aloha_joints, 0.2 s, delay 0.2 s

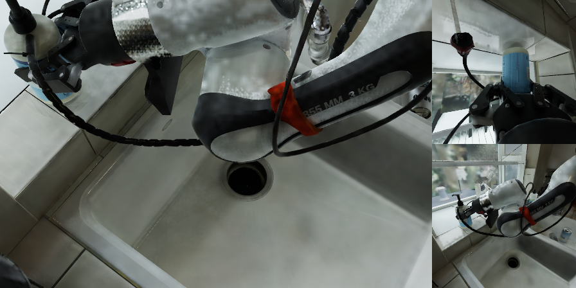R joints 9 33 16 -98 -13 192 1, 782 360 176, 77 44 -46, -49 87 1, 60. Camera 362 509 665, 28 -35 -89, -78 -62 0
[0.162, 0.581, 0.274, -1.713, -0.218, 3.346, 0.016, 0.69]

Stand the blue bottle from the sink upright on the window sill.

[0.167, 0.604, 0.264, -1.670, -0.219, 3.364, 0.012, 0.23]
